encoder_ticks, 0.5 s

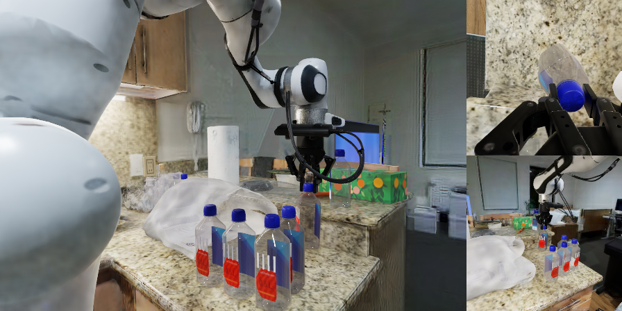R joints -7 18 5 -99 0 117 -3, 643 -15 79, 0 2 -100, -3 100 2, 31. Camera -57 -275 209, 80 60 -5, 60 -80 -2
1973,2250,2107,926,2051,3376,2015,31

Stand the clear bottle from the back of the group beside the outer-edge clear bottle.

1983,2128,2159,750,2040,3427,1842,0
